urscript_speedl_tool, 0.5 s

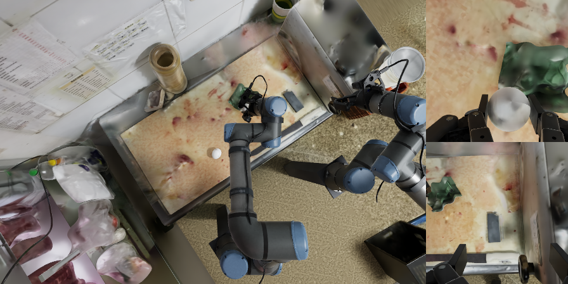R 481 1028 230, -25 89 37, 84 1 54, 88. L 155 1302 215, -26 96 13, 44 -1 90, 45. Camera 1447, 0 100 4, 100 0 0

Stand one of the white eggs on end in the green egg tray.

speedl(in_tool([0.000, 0.000, 0.000, 0.00, 0.00, 0.00]), a=5) # right
rq_move(0) # right
speedl(in_tool([-0.011, 0.028, -0.005, 0.01, 0.06, 0.01]), a=5) # left
rq_move(129) # left
